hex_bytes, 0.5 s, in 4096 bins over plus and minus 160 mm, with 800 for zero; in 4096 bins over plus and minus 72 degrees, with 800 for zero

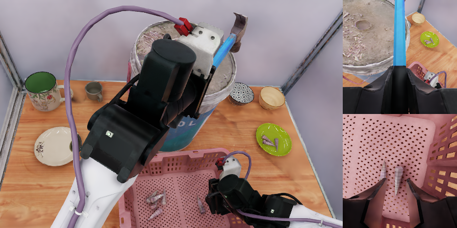R 259 784 257, -25 75 61, 94 5 33, 32. L 116 391 347, 54 29 79, 84 -9 -54, 21. Camera 867, 13 81 57, 99 -16 0

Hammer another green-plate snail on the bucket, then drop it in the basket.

7FC8087F87FD8038059DB800800800800800800FFF
